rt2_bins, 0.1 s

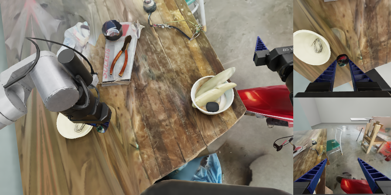R 542 -230 191, 96 12 -27, 13 -99 1, 103. L 317 278 85, 0 0 -100, 3 -100 0, 40. Camera 144 -2 714, 38 20 -90, 8 -98 -18

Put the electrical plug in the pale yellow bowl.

0 128 128 128 128 128 128 0 130 139 129 128 128 128 255
